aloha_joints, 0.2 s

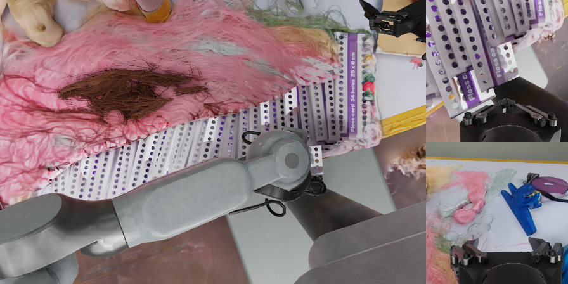R joints -94 81 33 119 5 -31 -5, 416 -218 169, 81 10 -58, 13 -99 2, 89. L joints 19 -50 74 -111 -117 38 -50, 90 35 59, -29 -21 -93, -49 -80 34, 0. Camera 211 134 872, 6 8 -100, -33 -94 -9
[0.339, -0.879, 1.295, -1.933, -2.042, 0.658, -0.878, 0.00, -1.647, 1.419, 0.573, 2.085, 0.089, -0.547, -0.080, 1.00]

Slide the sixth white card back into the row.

[0.320, -0.901, 1.303, -1.895, -2.046, 0.667, -0.863, 0.00, -1.647, 1.419, 0.573, 2.085, 0.089, -0.547, -0.080, 1.00]
